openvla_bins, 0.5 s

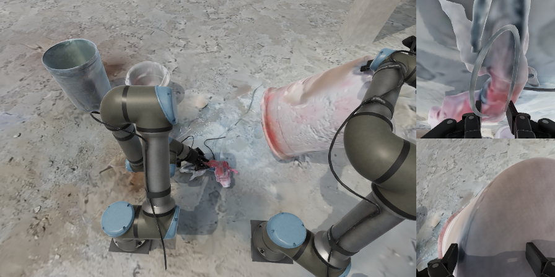R 676 -275 937, -26 -8 96, 92 27 27, 88. L -7 142 1237, 64 41 65, -7 -81 58, 35. Camera 1195, 2 -57 -82

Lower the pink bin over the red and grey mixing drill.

132 129 127 129 127 130 255 128 128 128 128 128 128 0
